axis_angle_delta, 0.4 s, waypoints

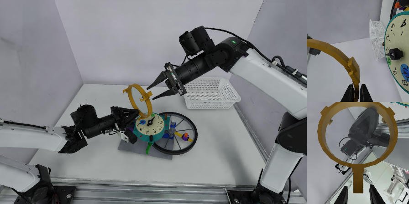R 192 10 385, -19 84 -50, -55 -52 -66, 31. L 239 79 240, 51 -86 0, 15 9 -98, 6. Camera -174 11 666, 75 0 -66, 2 -100 2

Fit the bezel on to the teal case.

right position: 0.5 1.1 -1.0; rotation: -0.46 0.41 -0.79 2.1; gripper: 3.2
left rotation: -0.82 -0.31 0.48 0.3; gripper: 0.0
